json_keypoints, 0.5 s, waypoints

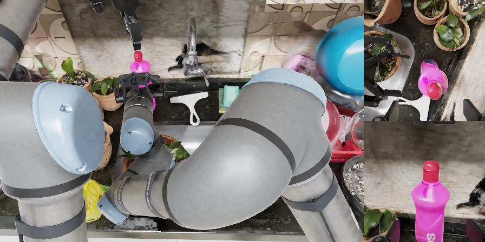R 661 121 327, 94 12 -31, 13 -99 1, 87. L 714 132 442, 0 0 -100, 93 37 0, 86. Camera -2 -45 948, 63 4 -78, 3 -100 -3
{"right": {"points": [548.0, 106.0, 364.5, 654.0, 173.9, 326.9, 668.2, 67.7, 327.6]}, "left": {"points": [714.0, 132.6, 562.0, 763.4, 152.4, 442.0, 664.8, 112.5, 442.0]}}

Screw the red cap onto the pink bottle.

{"done": true}
